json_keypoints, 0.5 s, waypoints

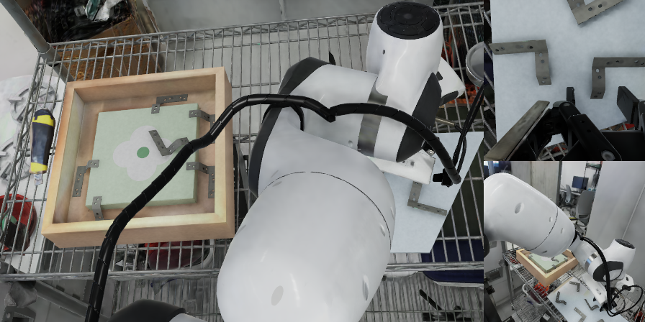R 709 -291 44, -2 -1 -100, 34 94 -1, 50. Camera 295 -207 866, 44 17 -88, 6 -98 -16
{"arm": {"points": [711.1, -290.5, 164.2, 696.8, -324.0, 44.6, 720.4, -258.4, 43.8]}}

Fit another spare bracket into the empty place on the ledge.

{"arm": {"points": [675.6, -338.5, 159.3, 651.9, -367.5, 40.1, 671.1, -300.5, 40.3]}}
